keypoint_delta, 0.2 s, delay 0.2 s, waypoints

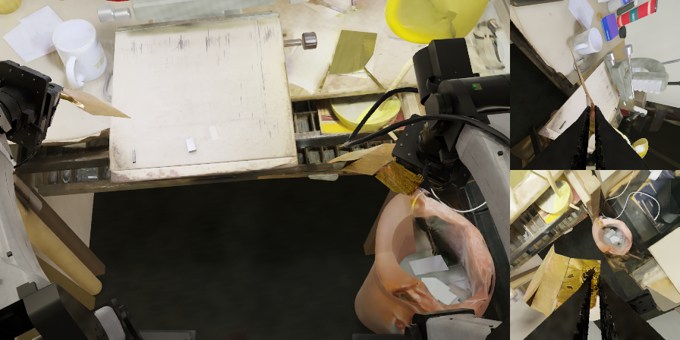R 237 689 361, 12 97 22, 85 1 -52, 12. L -304 607 447, 16 65 75, 36 -74 57, 8. Camera 854, -2 89 46, 100 2 0

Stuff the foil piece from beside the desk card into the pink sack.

R541536495535498491516493506 L530502486535480500541471515
